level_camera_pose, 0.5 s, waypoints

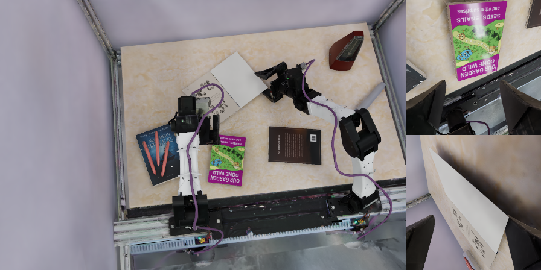R 246 1321 592, -48 59 65, 35 80 -48, 89. L 22 1193 308, 38 90 19, 92 -37 -9, 72. Camera 1370, 0 96 27, 100 0 0
R562830398452559565535580452089 L505798327538590519592463491072

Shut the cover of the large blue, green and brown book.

R547813391452560564535580451089
